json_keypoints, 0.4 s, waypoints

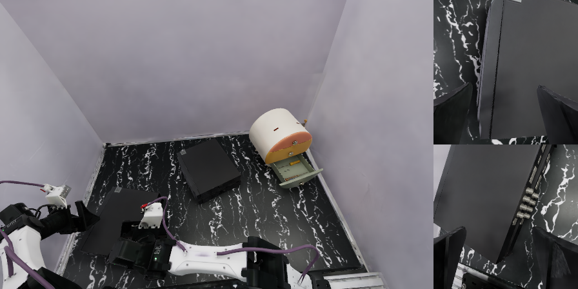R 197 231 158, 77 38 -51, 14 -89 -44, 83. L 269 441 153, 71 -29 -65, -13 -95 28, 83. Camera -48 -33 873, 65 -2 -76, -7 -100 -3
{"right": {"points": [104.4, 186.1, 219.9, 189.7, 277.0, 181.1, 204.1, 185.8, 135.6]}, "left": {"points": [184.0, 475.0, 230.9, 262.0, 391.4, 167.5, 275.4, 489.9, 138.7]}}

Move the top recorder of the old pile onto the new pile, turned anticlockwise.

{"right": {"points": [95.1, 202.8, 216.8, 187.6, 288.9, 182.9, 197.8, 196.4, 136.0]}, "left": {"points": [183.9, 474.8, 231.0, 261.9, 391.3, 167.7, 275.5, 490.0, 139.0]}}
